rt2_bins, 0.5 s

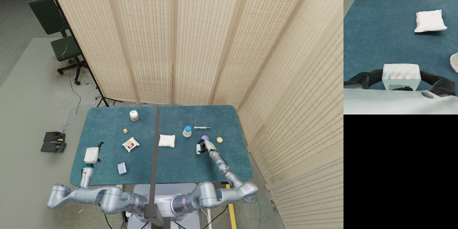R 410 -268 95, -2 78 -62, 100 3 1, 46, tips -12 98 113, -31 137 130, -32 79 85, -47 75 75, -63 69 70. L 335 417 216, 50 -30 -81, 82 -13 56, 104, tips 6 68 133, 20 161 134, 27 73 101, 42 71 88, 56 65 74. Camera -137 -44 1399, 55 -1 -84, 0 -100 1

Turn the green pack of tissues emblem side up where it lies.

0 130 124 124 196 130 97 255 128 128 128 128 128 128 128 128 128 128 128 128 128 128 128 128 128 128 128 128 128 0 128 128 128 128 128 128 128 128 128 128 128 128 128 128 128
